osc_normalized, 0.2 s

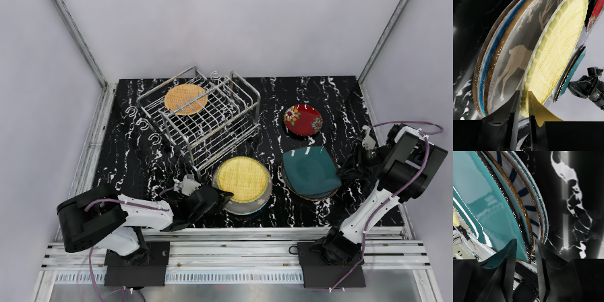R 265 -386 62, 16 62 -77, -18 -75 -64, 19. L 185 17 57, 66 -46 -60, 50 -33 80, 9. Camera -169 11 963, 50 1 -86, 0 -100 -1

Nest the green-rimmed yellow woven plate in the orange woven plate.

[0.011, -0.004, 0.019, -0.014, -0.017, 0.003, 0.55, -0.004, 0.001, 0.004, -0.005, -0.015, 0.008, 1.00]
